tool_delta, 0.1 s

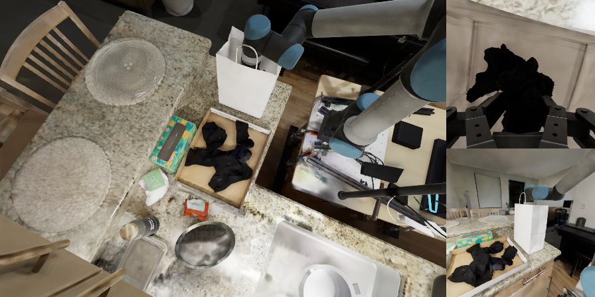R 102 779 525, -1 100 0, 97 1 -23, 35. Camera 827, 0 96 27, 100 0 0

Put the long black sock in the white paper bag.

R500500503500499500520
